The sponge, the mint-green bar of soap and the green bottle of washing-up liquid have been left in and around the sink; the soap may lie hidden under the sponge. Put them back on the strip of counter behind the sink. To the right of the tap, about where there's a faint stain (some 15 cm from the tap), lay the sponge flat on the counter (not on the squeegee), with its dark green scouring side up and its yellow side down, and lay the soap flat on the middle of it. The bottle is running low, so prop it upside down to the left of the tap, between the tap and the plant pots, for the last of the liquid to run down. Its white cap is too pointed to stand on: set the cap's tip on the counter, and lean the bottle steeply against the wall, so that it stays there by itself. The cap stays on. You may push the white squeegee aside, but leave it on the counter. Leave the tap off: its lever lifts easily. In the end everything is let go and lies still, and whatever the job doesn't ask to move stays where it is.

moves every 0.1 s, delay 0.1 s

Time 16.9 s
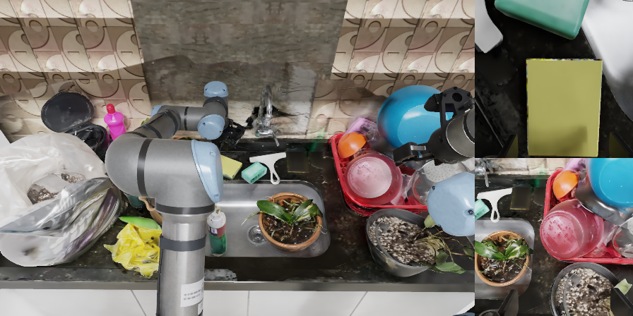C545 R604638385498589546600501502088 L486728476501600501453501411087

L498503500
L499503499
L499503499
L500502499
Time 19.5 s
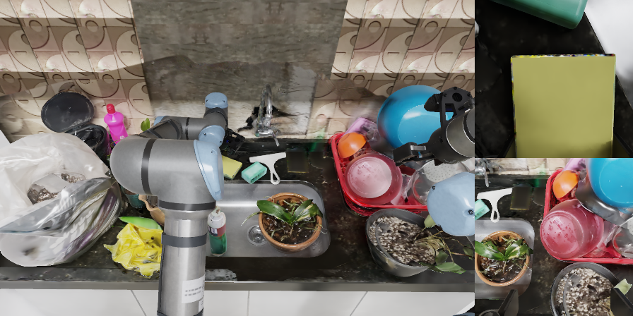C545 R604638385498589546600501502088 L485740476500600500452500412087

L500500500500500500460
L500500500500500500460
hold
L500500500500500500460
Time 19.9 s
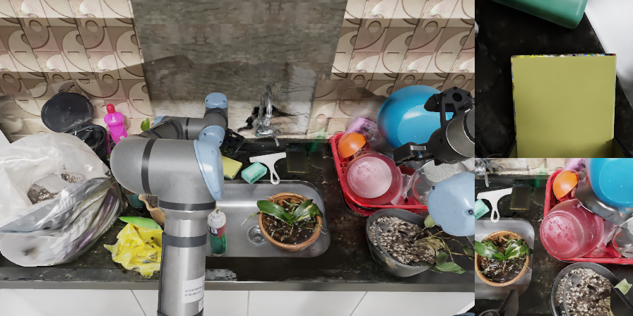C545 R604638385498589546600501502088 L485740476500600500452500412081

L500500500500500500460
L500500500500500500460
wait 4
L500494499
L500488498
L500483498
L500477496
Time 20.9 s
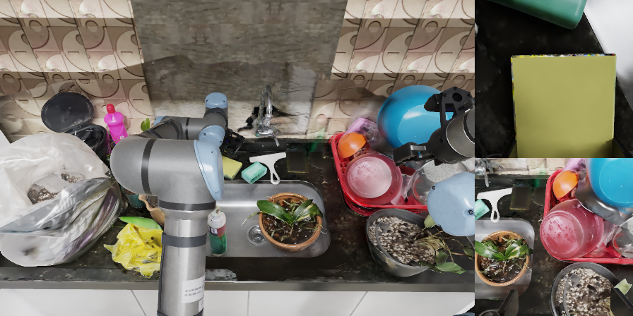C545 R604638385498589546600501502088 L485739476500600500452500412081

L500474495
L500473495
L500476495
L500477494
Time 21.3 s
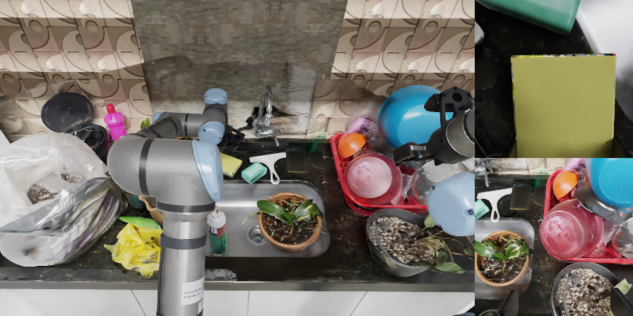C545 R604638385498589546600501502088 L485734475500600500452500412081

L500477493
L500479494
L500484496
L500489497
